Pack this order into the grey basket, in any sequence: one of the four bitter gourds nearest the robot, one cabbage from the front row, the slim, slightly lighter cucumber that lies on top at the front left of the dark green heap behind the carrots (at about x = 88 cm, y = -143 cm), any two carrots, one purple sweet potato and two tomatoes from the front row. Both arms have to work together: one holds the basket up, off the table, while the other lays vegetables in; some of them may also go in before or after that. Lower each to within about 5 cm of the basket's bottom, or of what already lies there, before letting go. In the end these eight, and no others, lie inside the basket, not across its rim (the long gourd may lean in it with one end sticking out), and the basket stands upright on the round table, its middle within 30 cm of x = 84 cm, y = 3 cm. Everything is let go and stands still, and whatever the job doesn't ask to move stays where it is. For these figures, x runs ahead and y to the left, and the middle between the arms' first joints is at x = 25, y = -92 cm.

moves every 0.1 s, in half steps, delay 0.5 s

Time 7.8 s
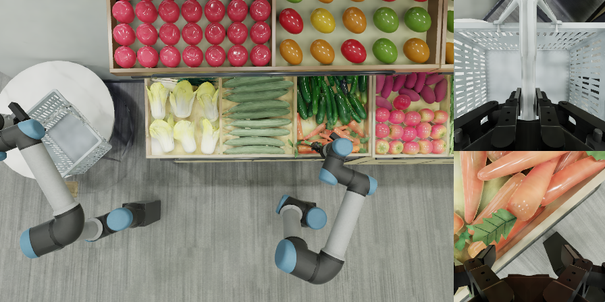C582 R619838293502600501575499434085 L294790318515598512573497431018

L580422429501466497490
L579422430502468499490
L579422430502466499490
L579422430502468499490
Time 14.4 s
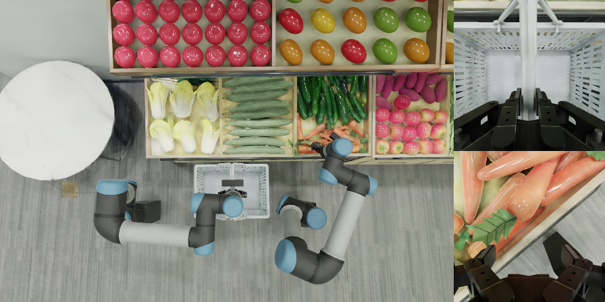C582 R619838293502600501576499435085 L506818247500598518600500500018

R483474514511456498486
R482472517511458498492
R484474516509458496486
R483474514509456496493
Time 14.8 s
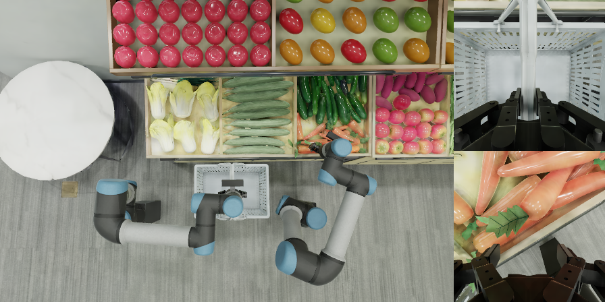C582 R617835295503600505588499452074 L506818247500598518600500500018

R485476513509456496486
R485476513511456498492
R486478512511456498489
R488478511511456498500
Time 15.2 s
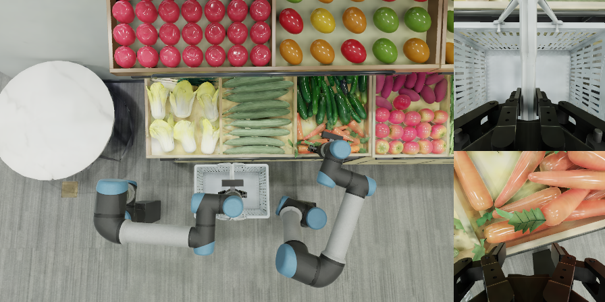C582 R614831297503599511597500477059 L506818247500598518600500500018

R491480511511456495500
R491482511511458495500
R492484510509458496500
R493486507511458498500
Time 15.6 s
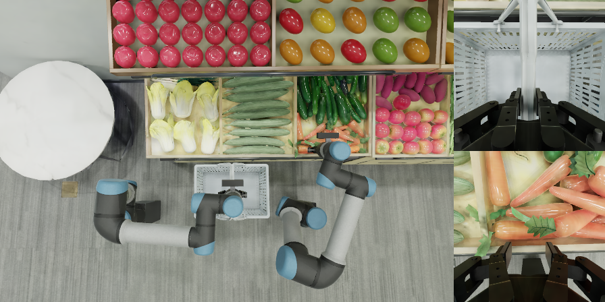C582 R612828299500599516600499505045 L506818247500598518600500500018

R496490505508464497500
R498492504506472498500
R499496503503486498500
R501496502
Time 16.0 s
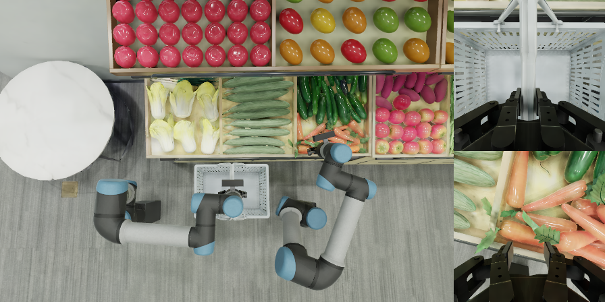C582 R610825300497598522595495532041 L506818247500598518600500500018

hold
hold
hold
R496498505500496500500
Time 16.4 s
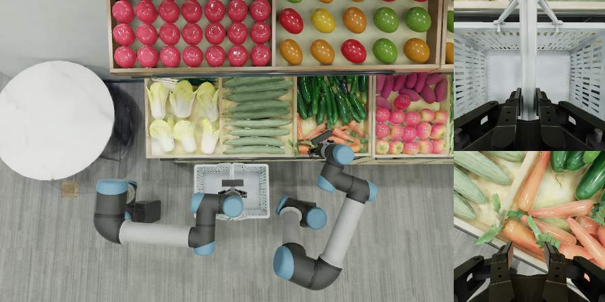C582 R609824301494597524587493549041 L506818247500598518600500500018

R487500516503482501500
R471504532506464498500
R454510546509446496500
R440514555511434495500
R429516560512426497500
R423516561514422496500
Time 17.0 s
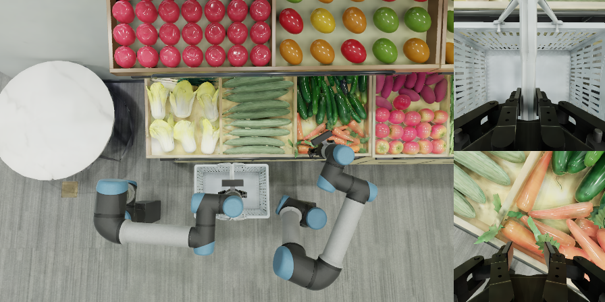C582 R608824302493597525585493552041 L506818247500598518600500500018

R418518557516422494500
R420518549517426496500
R426518540515436497500
R441514530512452497500
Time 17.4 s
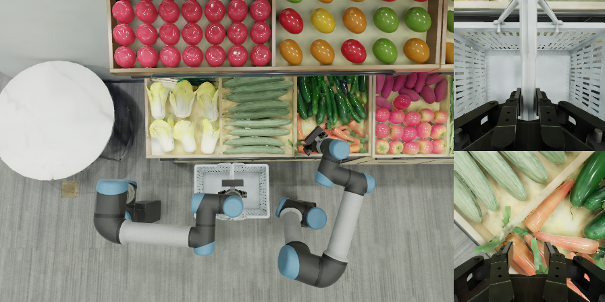C582 R599827311486595527560487579041 L506818247500598518600500500018

R460508520508470497500
R482502509504486499500
R493498504
R497498502
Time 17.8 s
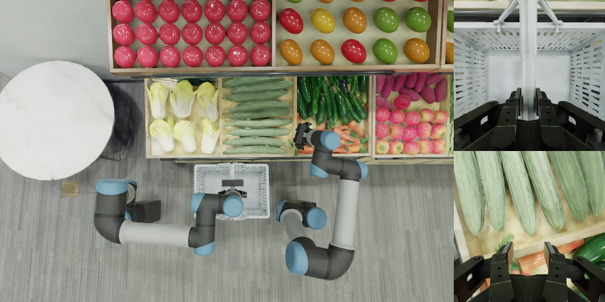C582 R585830320475593527517477596041 L506818247500598518600500500018

hold
hold
R497510502502500499500
R495522503502500496500
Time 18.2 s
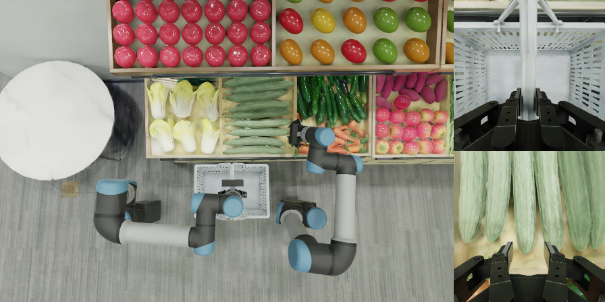C582 R580831322473593527505474596041 L506818247500598518600500500018

R494530502504500495500
R494532502504502495500
R494532502504502495500
R494534502503502493500
R494534502
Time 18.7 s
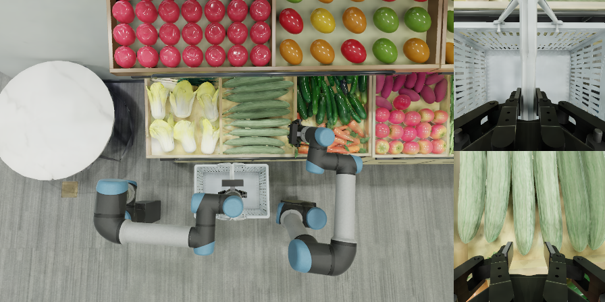C582 R580833323474592528504473596041 L506818247500598518600500500018

R496530501502500496500
R491528501
R489530502
R486532504
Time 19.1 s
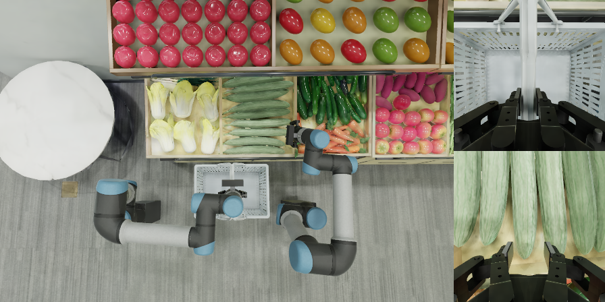C582 R579838323477593530504470595041 L506818247500598518600500500018

R491528504
R488528503
R488530503
R489526502
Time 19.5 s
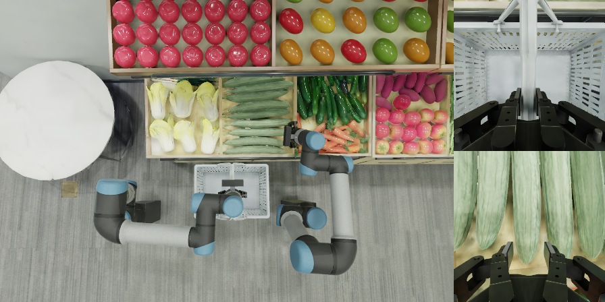C582 R577843324478592531504469595041 L506818247500598518600500500018

R496514501
R499506498
R499504498499500498460
R499502498499500498460
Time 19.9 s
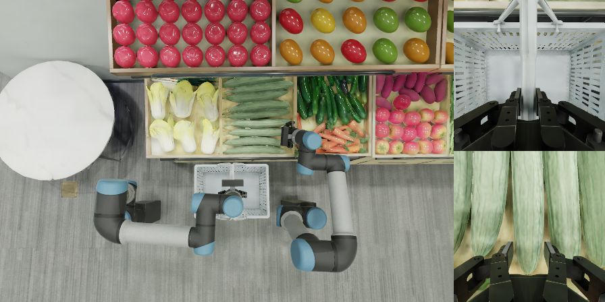C582 R575848325478592531504469595041 L506818247500598518600500500018

R499502498499500498460
R499502498500500500463
R500502500500500500463
R500502500500500500463
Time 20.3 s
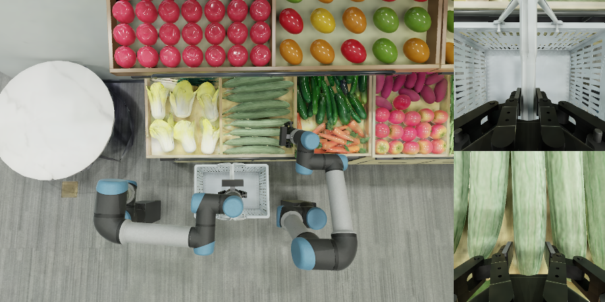C582 R575849325479593531504469595040 L506818247500598518600500500018

hold
hold
hold
hold
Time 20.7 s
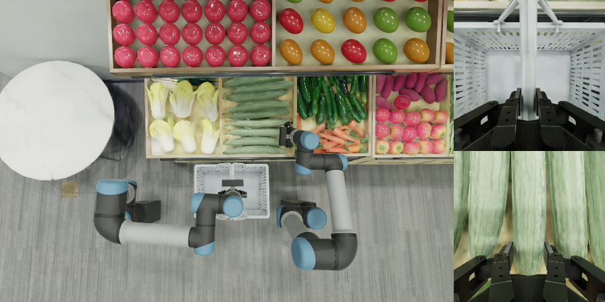C582 R575849325479593531504469595037 L506818247500598518600500500018

R501484497
R502466496
R508434490499498498490
R513414484499494498490
R528404459497484495490
R539410440493474493490
R548414424492466491490
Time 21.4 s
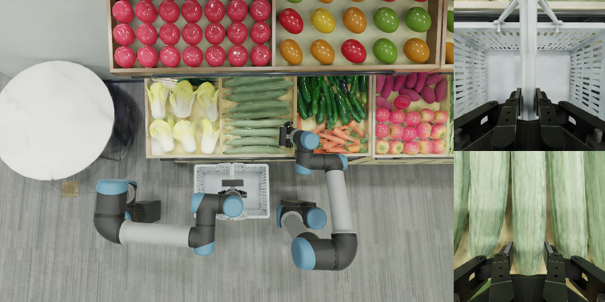C582 R575847325479593531504469595037 L506818247500598518600500500018

R548416424492464491490
R544424429493468493490
R540432437493470493490
R531448453494478494490
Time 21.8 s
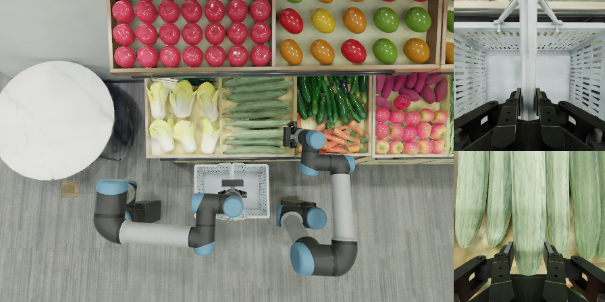C582 R579833318479594526494472596037 L506818247500598518600500500018

R524460467497484495490
R513478484499494498490
R506488494
R502494499
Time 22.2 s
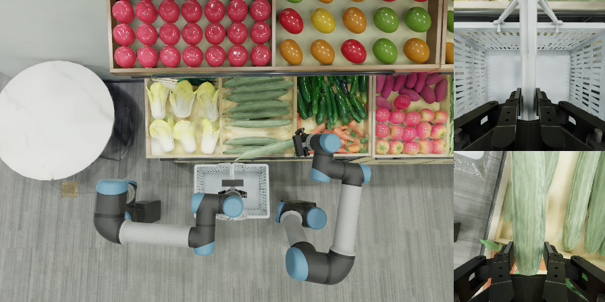C582 R587820305479597516473479594037 L506818247500598518600500500018

R500496500
R503496501
R501496502
R500496500
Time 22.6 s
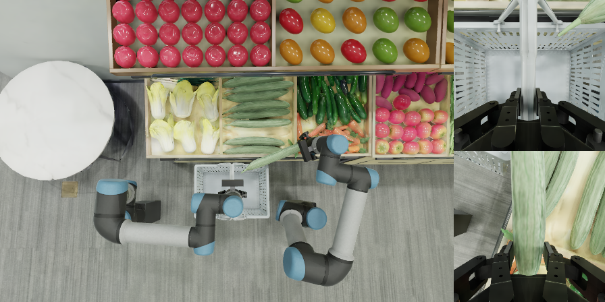C582 R590815300480597512466482592037 L506818247500598518600500500018

hold
hold
hold
hold
R492502498
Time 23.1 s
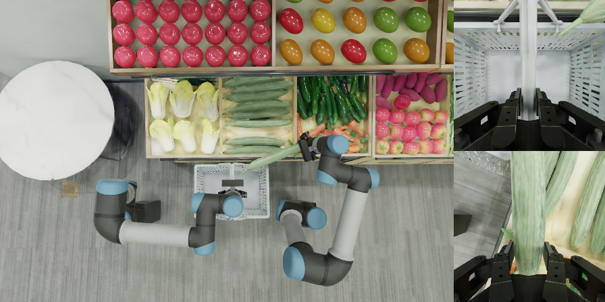C582 R590815301480597512466481592037 L506818247500598518600500500018

R463510491502496499490
R426522480503490498490
R389536464504486499490
R367544445506484501490
R353550425507484503490
R352552409507482503490
R359550395508482504490
R376548391506482506490
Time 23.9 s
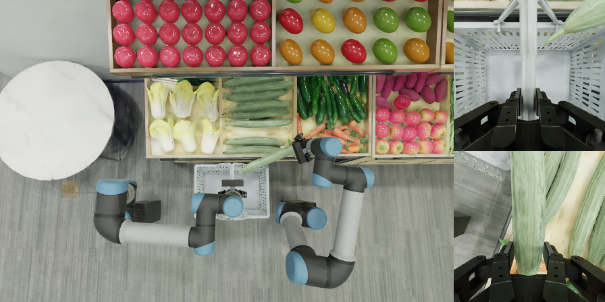C582 R578818298480597513462480590037 L506818247500598518600500500018

R400542394504484507490
R426534412502488503490
R455522441501494502490
R482510473
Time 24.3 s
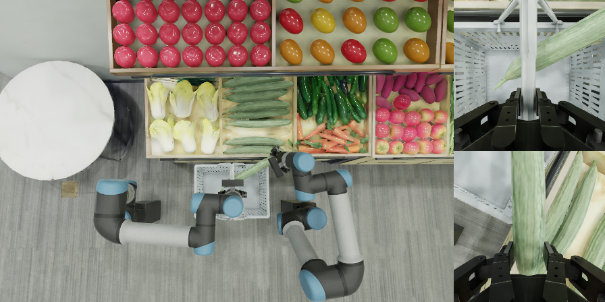C582 R552826282476596515453475584037 L506818247500598518600500500018

R497506492
hold
hold
hold
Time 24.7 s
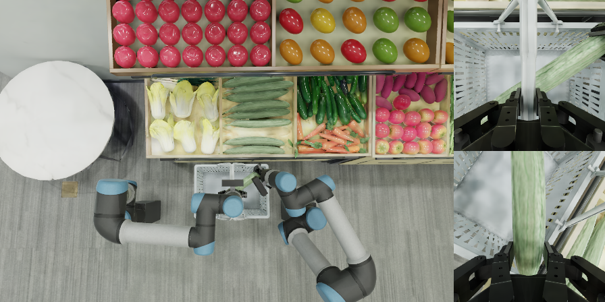C582 R536832266472595516447471580037 L506818247500598518600500500018

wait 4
R494520502
R483572500495506496490
R473638492492514491490
R472686476488520486490
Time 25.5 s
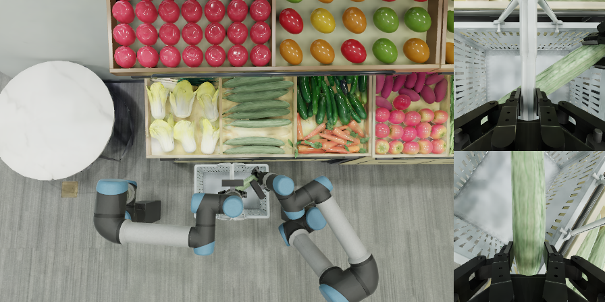C582 R536833265472595515447471580037 L506818247500598518600500500018

R479696458490520485490
R491672451493518486490
R499618460496512491490
R501554480498506494490
R501514494
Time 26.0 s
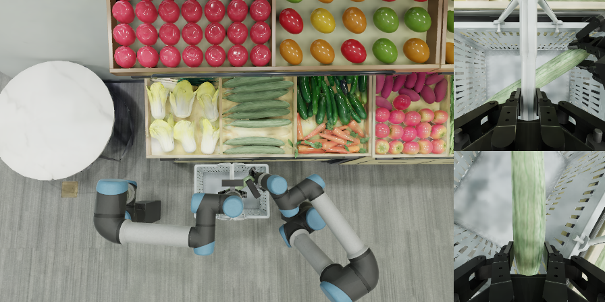C582 R532853264477596513451477584037 L506818247500598518600500500018

hold
hold
hold
hold
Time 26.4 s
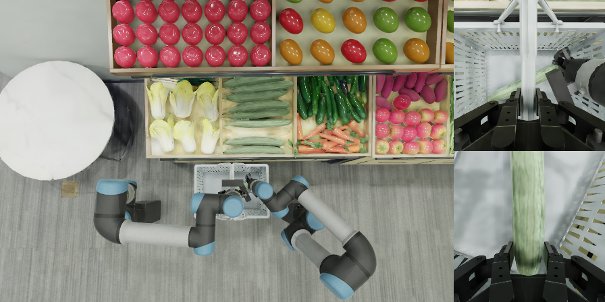C582 R531877256485598512458483589037 L506818247500598518600500500018

R500500500500500500514
R500500500500500500510
R500500500500500500510
R500498500500500500505
R498486501494494502500
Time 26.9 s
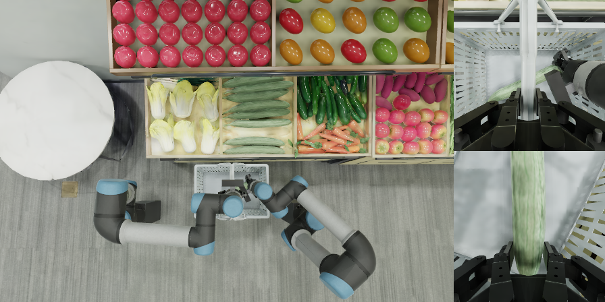C582 R531877256485598512458483589037 L506818247500598518600500500018

R496472501489490502500
R493444500479482505500
R493426500473480506500
R492404498469476511500
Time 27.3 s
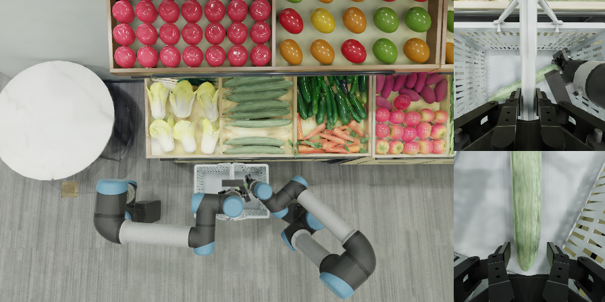C582 R531877256485598512458483589047 L506818247500598518600500500018

R494394494470476516500
R495378489470476520500
R498372487470478523500
R497374485473482525500
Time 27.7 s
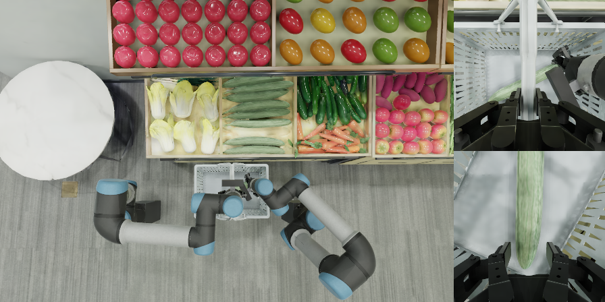C582 R530869256483599499449493586047 L506818247500598518600500500018

R497382485479486526500
R498410487487492521500
R499434491490494514500
R501468497494498506500
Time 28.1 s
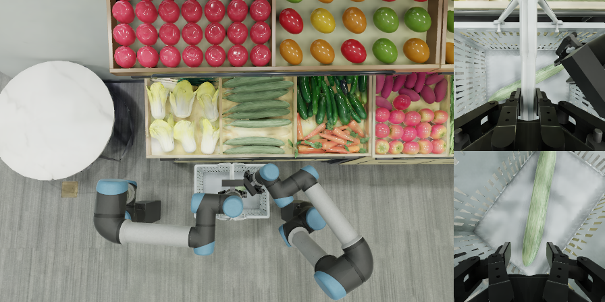C582 R529848254475594476437503578047 L506818247500598518600500500018

R501484502
hold
hold
hold
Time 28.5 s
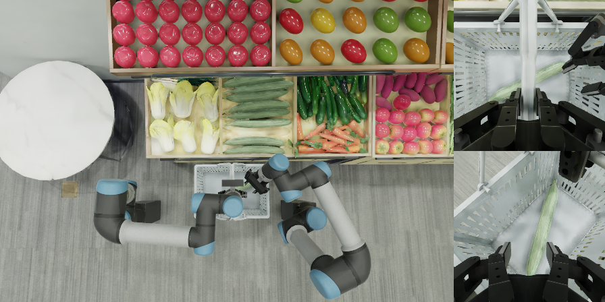C582 R529831251465586464431503573047 L506818247500598518600500500018

hold
R499498506501502502500
R502498518502508499500
R507500539501518494500
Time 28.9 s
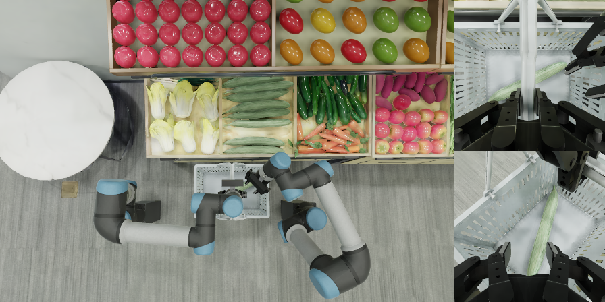C582 R529829251464585462431503572047 L506818247500598518600500500018

R515500562501530490500
R520500583501540487500
R528498599502548484500
R536498615502554482500
R549496626502562482500
R558494637502570484500
R572492642502576484500
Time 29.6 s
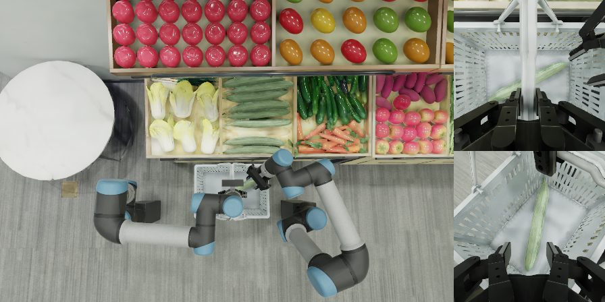C582 R531829261463587469444505583047 L506818247500598518600500500018

R583490649502580484500
R596490650503582486500
R606488648504586488500
R616486641503586491500
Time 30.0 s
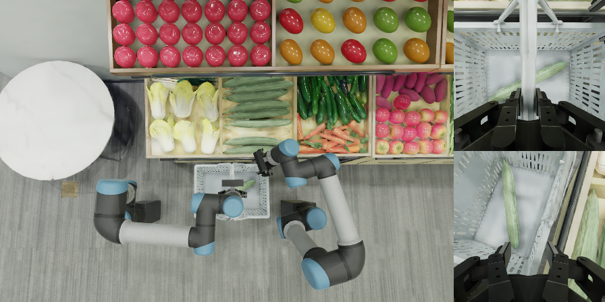C582 R539829282464592484479509597047 L506818247500598518600500500018

R625484633504586492500
R631482624506586494500
R635482614507584496500
R634480603508580497500
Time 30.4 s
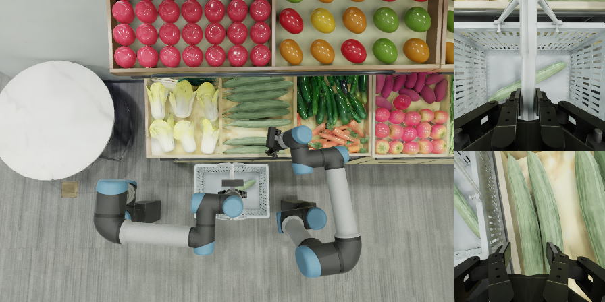C582 R556827309468595504531507595047 L506818247500598518600500500018

R631482590509574499500
R623482576507568500500
R615484563508560502500
R601484550508552502500
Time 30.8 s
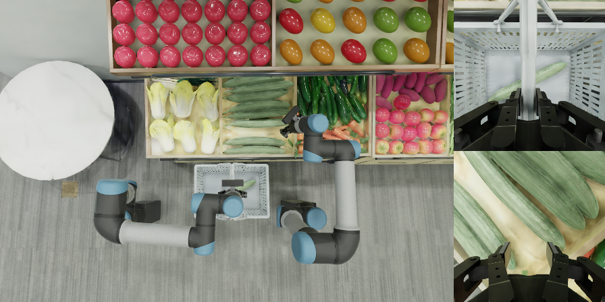C582 R579823332480596521576502565047 L506818247500598518600500500018

R582486539508542502500
R562490528506532501500
R538496518503518501500
R518498509500508500500
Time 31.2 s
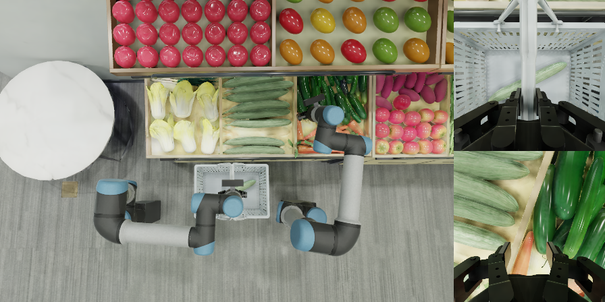C582 R602820347491594532597500526047 L506818247500598518600500500018

R505500504
hold
hold
hold
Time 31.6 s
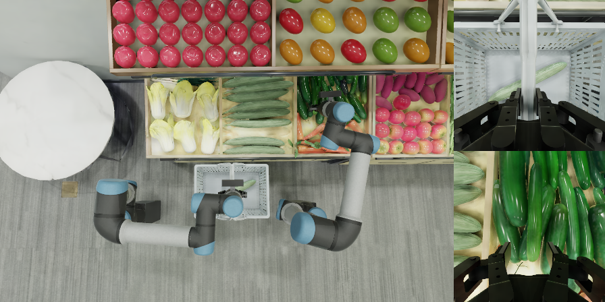C582 R614818352498593537600500504047 L506818247500598518600500500018

R502514503503502501500
R502524506504502499500
R500534507506504501500
R499524506
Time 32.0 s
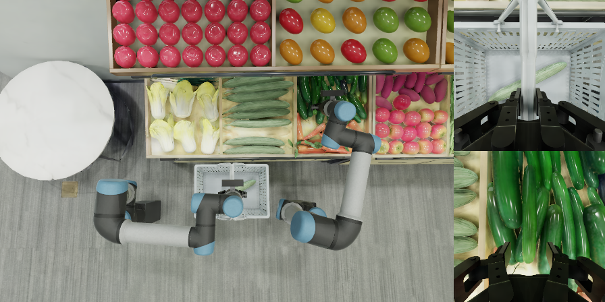C582 R615818352498593537600500504047 L506818247500598518600500500018

R498526504
R498528504503500501500
R498536504
R498536504
R498526504503502501500
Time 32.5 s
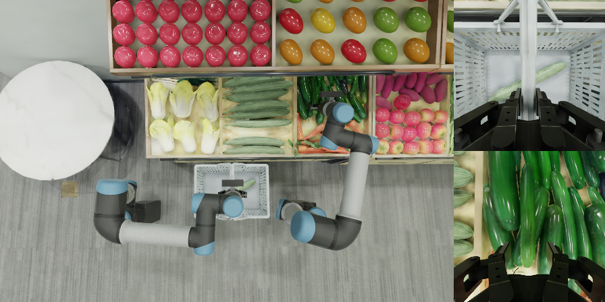C582 R615822354499592540600500502047 L506818247500598518600500500018

R498528504
R498530504
R498532504
R497520502
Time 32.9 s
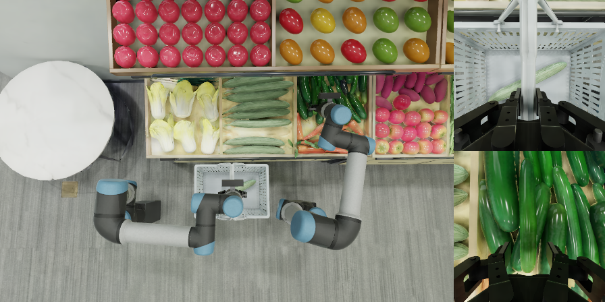C582 R615827354499591541600500502047 L506818247500598518600500500018

R497510499
R496504498498498501460
R497504499498498501460
R497502499500500500460
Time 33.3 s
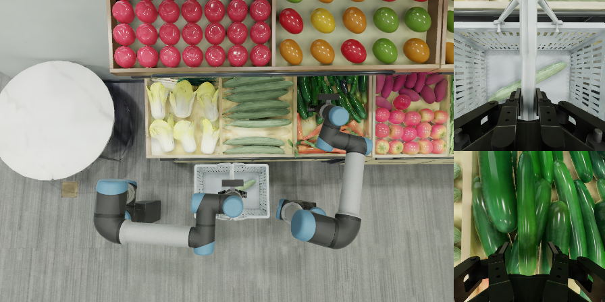C582 R615832355499591542600501501047 L506818247500598518600500500018

R497502499500500500469
R499500498500500500477
R499500498500498500478
R500500500500500500478
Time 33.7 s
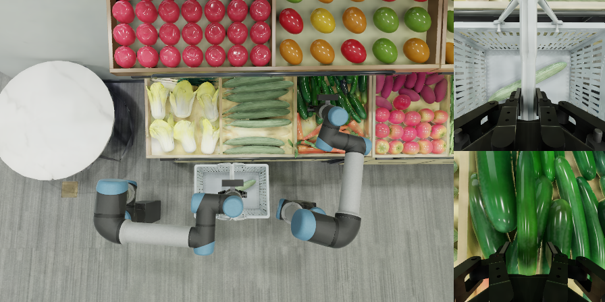C582 R615833355499591542600501501031 L506818247500598518600500500018

R500500500500500500478
hold
hold
hold
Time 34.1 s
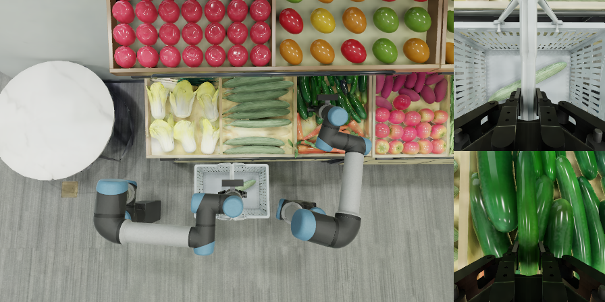C582 R615833355499591542600501501022 L506818247500598518600500500018

hold
R499480498
R499460496
R496428476500494500490
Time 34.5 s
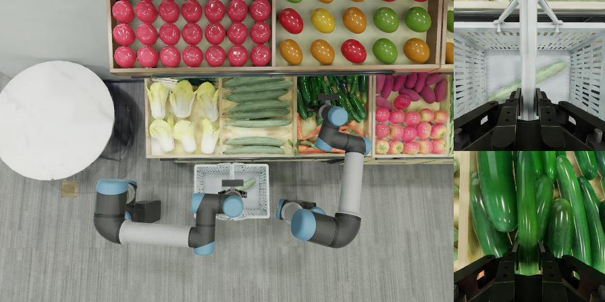C582 R615833355499591542600501501022 L506818247500598518600500500018

R491412458500488500490
R486406440502480499490
R485414435502478499490
R489436445502482499490
R493452461502488499490
R498476482502494499490
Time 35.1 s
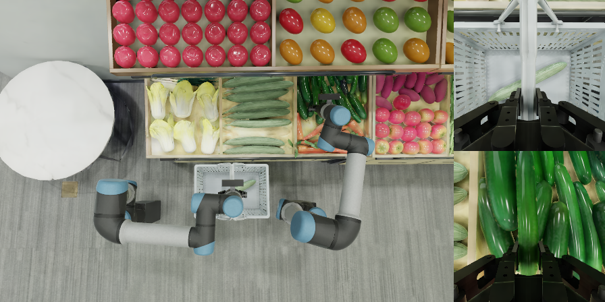C582 R614823351497591541600501504022 L506818247500598518600500500018

R500486493
R502494499
R502496499
R501496502
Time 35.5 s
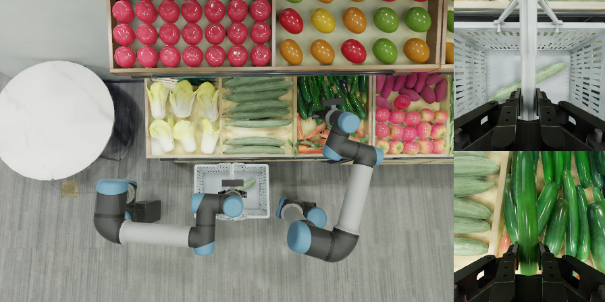C582 R612811341493591541599500516022 L506818247500598518600500500018

hold
hold
hold
hold
